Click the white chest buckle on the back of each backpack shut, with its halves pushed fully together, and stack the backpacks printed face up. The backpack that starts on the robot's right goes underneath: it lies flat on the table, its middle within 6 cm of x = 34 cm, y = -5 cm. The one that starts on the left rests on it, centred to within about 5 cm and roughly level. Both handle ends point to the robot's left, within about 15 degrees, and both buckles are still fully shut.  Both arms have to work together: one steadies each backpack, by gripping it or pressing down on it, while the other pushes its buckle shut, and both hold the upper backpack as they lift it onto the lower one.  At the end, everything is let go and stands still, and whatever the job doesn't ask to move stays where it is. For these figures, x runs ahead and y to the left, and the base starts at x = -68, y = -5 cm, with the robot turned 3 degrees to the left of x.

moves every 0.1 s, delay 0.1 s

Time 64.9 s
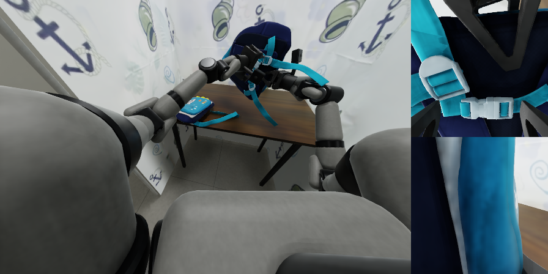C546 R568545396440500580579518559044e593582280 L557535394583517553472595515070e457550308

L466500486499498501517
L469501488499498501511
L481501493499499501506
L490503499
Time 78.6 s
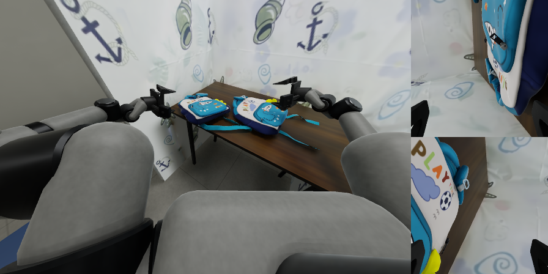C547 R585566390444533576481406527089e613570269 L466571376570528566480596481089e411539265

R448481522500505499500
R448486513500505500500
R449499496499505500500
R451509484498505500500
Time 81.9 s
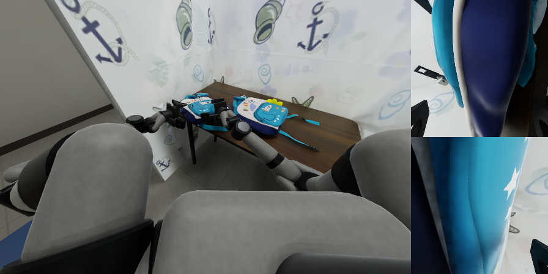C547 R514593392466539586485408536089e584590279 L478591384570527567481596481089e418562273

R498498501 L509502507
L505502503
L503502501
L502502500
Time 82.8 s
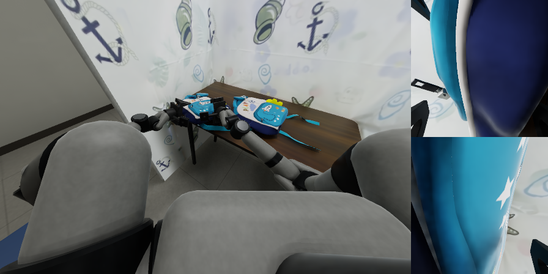C547 R513593392466539586485408536089e583590280 L481592387570527566481596481089e421564275

hold
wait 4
R500500500500500500460 L501499500500500500460
R500500500500500500460 L500499500500500500460
R501499500500501500460 L500499500500500500460
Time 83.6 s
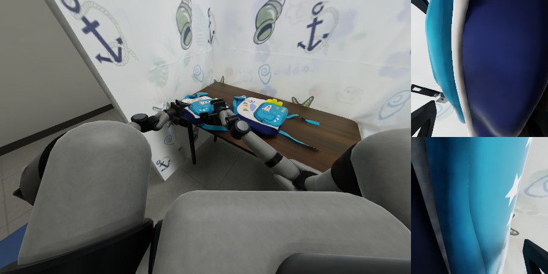C547 R513593392466539585485408536067e583590280 L481592387570527566480596481066e421563276

R501498500500501500460 L500498500500500500460
R501499501500500500460 L500499500500500500460
R501500501499500500460 L500499500500500500460
R500499500500500500460 L501499500500500500460
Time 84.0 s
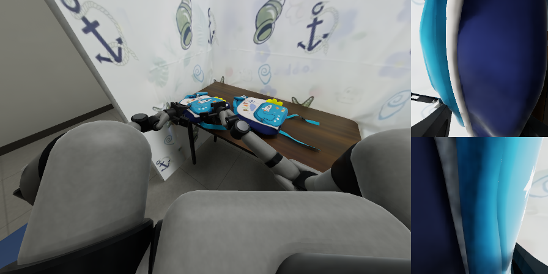C547 R513593392466539586485408536051e583590280 L481592387570527566480596481049e421563276

R500492500 L500492500
R500485500 L500485500
R500474500 L500473501
R499463500 L501463501
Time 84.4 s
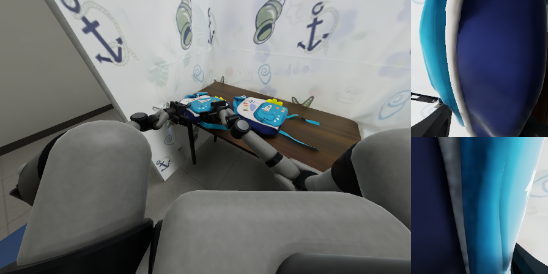C547 R513591392466540585485408537051e583589281 L481590387570528566481596479049e420562275

R501454501 L502455501
R503452501 L504453500
R511452499501499500490 L513453498502500501490
R519453498501498500490 L520454496502498501490
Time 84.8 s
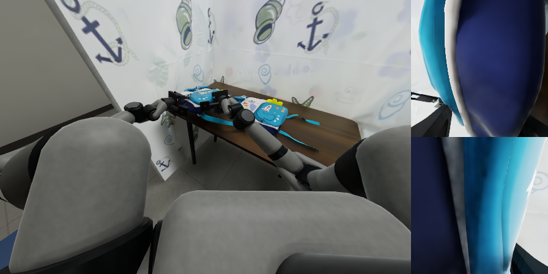C547 R515577392466540585485408537051e585585283 L482576387569528566481596479049e417555275

R530457497502496500490 L534460492501497500490
R539463496502495500490 L542465490501497500490
R545473494501495499490 L548475488500497500490
R547478494501495499490e534483484 L549480488500496501490
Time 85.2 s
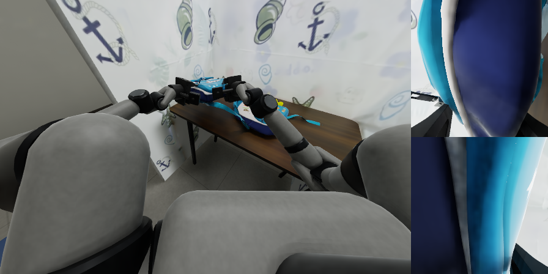C547 R527562391461539583485408536050e594581282 L495561384565527571482596479048e417550276

R548483494501495499490e533483482 L550485488500496501490
R548485494501495499490 L550487488501496501490
R547489495501495499490 L551489488501496500490
R547493495501495499490 L551493489501496500490
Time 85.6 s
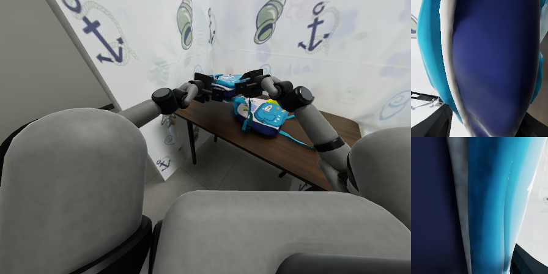C547 R547557388455540580482408535050e605576275 L515555379560527575484596478048e423554282

R547496495501495499490 L552495489500497500490
R547497495501495500490 L552495489500497500490
R547497495501495500490 L552496489501496500490
R547498495501495500490 L552498490501496500490
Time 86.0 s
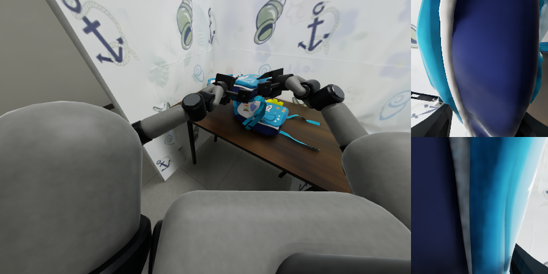C547 R565556386450539577479408534050e612572269 L534555375555528579485596477048e435559291

R547501496501495499490 L552501490501496500490e543496527
R546504496501495500490 L552503490501496500490e546495525
R546509495501494500490 L553508489501496500490
R547513495501495500490 L553513490501496500490
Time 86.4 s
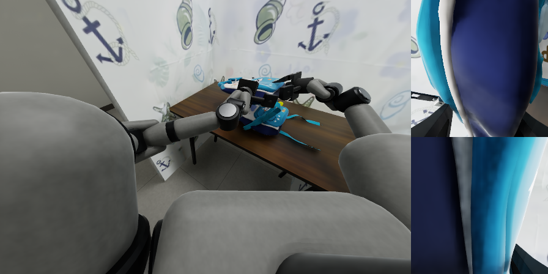C547 R584560384444540573477408532049e615568266 L553558371549528583487596476047e452560301

R541516496501495499490 L546517492501497500490
R534515497501496499490 L540516493501497500490
R523515498502497499490 L528518495
R515517499 L519519496
